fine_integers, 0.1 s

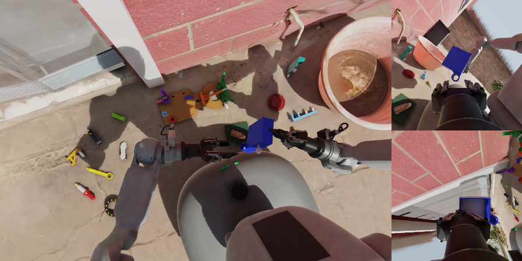R 276 -141 378, 58 78 24, -17 41 -90, 3. L 251 -22 301, -28 -95 -10, -66 12 74, 49. Camera 312 99 1142, 5 -2 -100, -32 -95 0
27643,-14150,37777,-11577,6476,-2130,299,25144,-2218,30086,14685,-8236,3345,4864

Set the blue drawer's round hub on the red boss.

27682,-14190,37725,-11570,6474,-2154,0,25095,-2321,30020,14680,-8272,3293,4936
